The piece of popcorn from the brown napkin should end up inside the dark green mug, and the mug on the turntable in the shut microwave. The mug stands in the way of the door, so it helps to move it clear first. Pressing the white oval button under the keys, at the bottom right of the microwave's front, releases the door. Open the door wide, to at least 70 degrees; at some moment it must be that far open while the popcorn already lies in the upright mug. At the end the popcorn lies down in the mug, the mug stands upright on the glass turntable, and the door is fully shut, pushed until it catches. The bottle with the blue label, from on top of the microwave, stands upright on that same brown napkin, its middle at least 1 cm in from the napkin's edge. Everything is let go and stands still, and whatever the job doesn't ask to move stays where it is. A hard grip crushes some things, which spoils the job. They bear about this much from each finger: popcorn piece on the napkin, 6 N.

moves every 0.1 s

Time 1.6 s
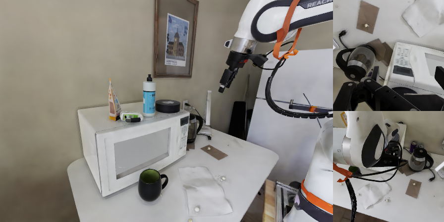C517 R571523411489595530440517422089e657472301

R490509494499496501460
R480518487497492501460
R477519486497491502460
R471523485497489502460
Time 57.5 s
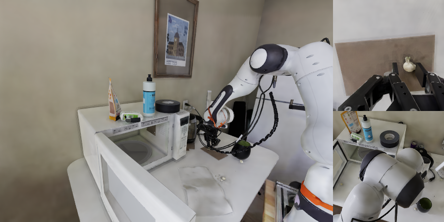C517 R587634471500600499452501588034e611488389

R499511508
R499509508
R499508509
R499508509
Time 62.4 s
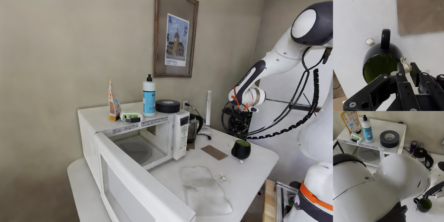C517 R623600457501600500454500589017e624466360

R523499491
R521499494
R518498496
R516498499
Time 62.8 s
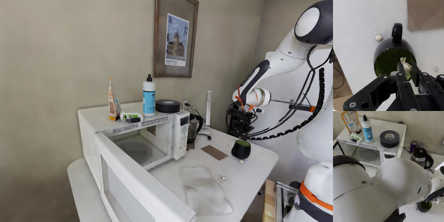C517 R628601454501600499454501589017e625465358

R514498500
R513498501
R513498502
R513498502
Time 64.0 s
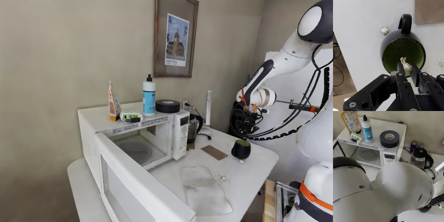C517 R634600452500600500452501588017e627465357

R498500503
R498500502
R499500502
hold
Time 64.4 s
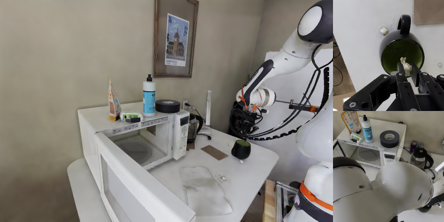C517 R634600452500600500452500588017e627465357

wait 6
R501515500
R502529500
R503541501
R503548500
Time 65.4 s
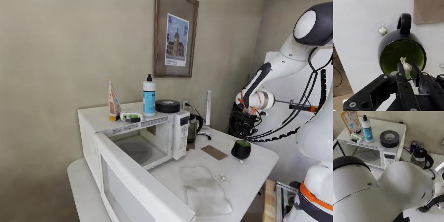C517 R634606453500600500453500588017e626466361

R502549500
R501548499
R501534500
R501520500
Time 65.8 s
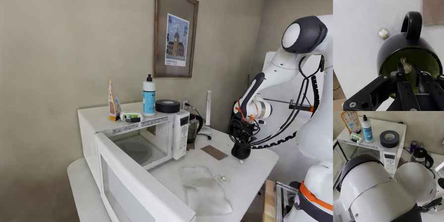C517 R634618452500600499453501588017e626470370

R501509502501500500508
R501502503501500500508
R500500503501499500506
R500500502
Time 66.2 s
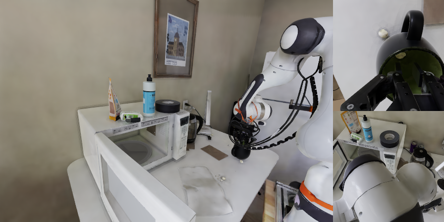C517 R634619453500600500453501588025e626471371

hold
hold
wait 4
R500485499
R500468499
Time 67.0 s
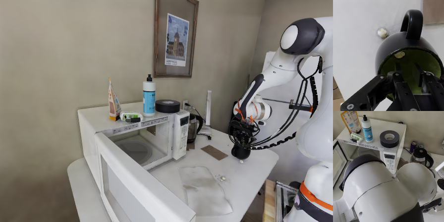C517 R634619453500600500452500588025e626471370

R494451497502503495500
R488438491504505490500
R488448488503505490500
R490465483501505494500
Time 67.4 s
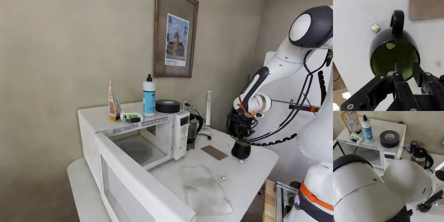C517 R631606456507600506454498589025e625467362

R497482481499504497500
R504493483498503498500
R505496485498502497500
R504496487498502497500
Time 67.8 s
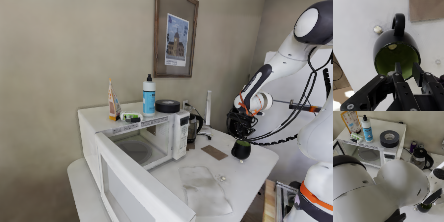C517 R631604454508600505455499590025e625465359

R501495490
R499494493
R499495496
R500498498
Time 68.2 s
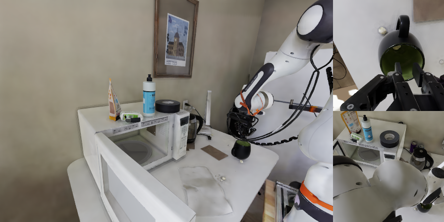C517 R631602452510599504457500590025e625464356

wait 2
R500502502
R500502502
R500501502
R500501502
R500501502
R500501502
R500501502
R500501502
R500501502
R500501502
R500501502
R500501502
R500501502
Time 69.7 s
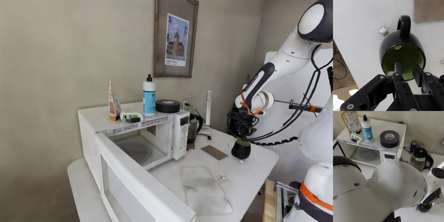C517 R631602451510599504457500590025e625464356

R491503499503500493527
R481505495507501486527
R472507492510502482525
R465510487511502481515
